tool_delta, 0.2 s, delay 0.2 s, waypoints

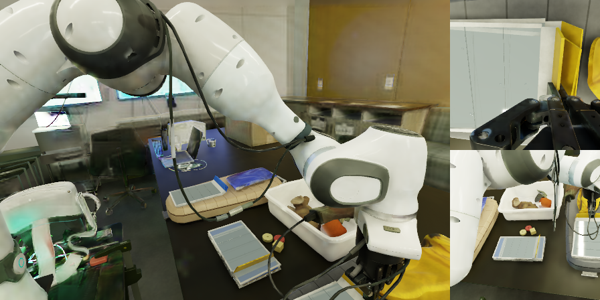R 267 436 342, 0 100 0, 94 0 35, 4. Camera 546, -2 29 96, 100 7 0

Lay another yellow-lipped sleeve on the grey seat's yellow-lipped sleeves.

R501498487500500500520
